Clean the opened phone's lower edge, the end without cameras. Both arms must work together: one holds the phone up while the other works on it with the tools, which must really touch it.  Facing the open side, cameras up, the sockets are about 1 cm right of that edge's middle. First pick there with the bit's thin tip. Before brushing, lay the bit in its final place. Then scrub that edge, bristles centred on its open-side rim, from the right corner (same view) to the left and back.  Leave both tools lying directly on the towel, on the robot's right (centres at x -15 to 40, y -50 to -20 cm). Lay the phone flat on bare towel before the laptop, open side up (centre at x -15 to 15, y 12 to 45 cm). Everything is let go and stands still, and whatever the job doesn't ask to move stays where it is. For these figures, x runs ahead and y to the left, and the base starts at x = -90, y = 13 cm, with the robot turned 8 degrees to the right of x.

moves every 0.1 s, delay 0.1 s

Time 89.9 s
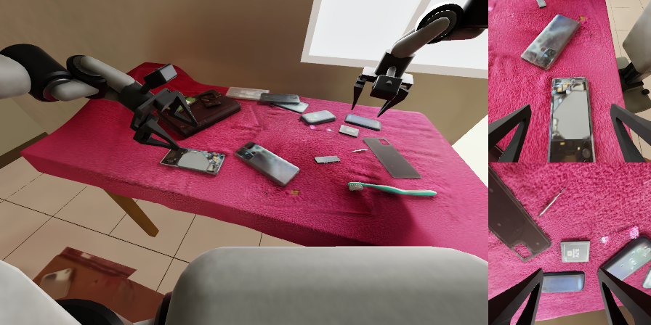C546 R585561360499600502414498552062e599501278 L468561332575564482477500403088e419504254

R499501498
hold
hold
hold
hold
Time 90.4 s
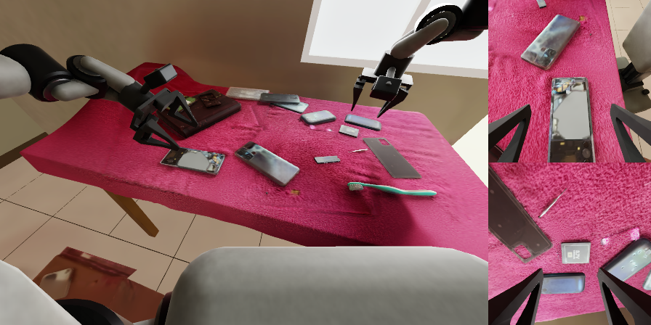C546 R585561360499600501414499551062e599501278 L468561332575564482477500403088e419504254

hold
hold
hold
hold
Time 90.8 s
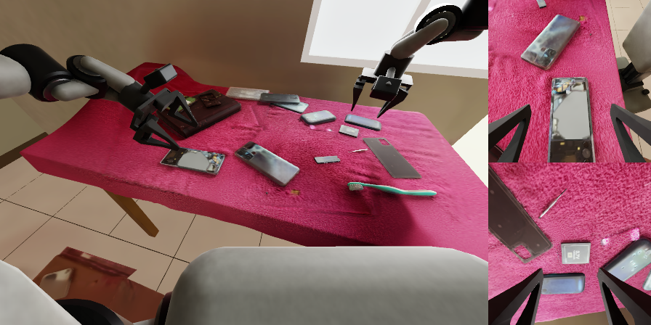C546 R585561360499600501414499551062e599501278 L468561332575564482477500403088e419504254

hold
hold
hold
hold
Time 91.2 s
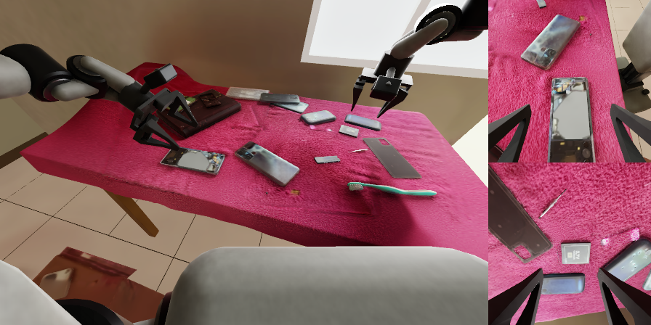C546 R585561360499600501414499551062e599501278 L468561332575564482477500403088e419504254

hold
hold
hold
hold
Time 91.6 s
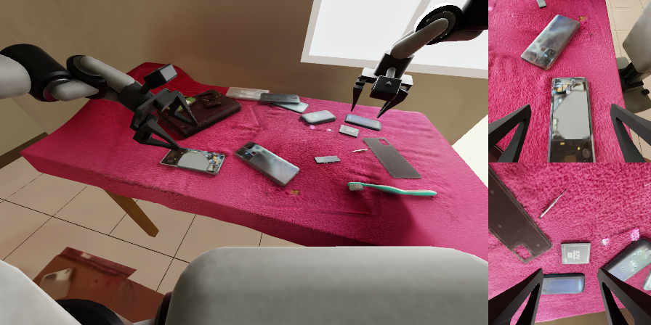C546 R585561360499600501414499551062e599501278 L468561332575564482477500403088e419504254

done
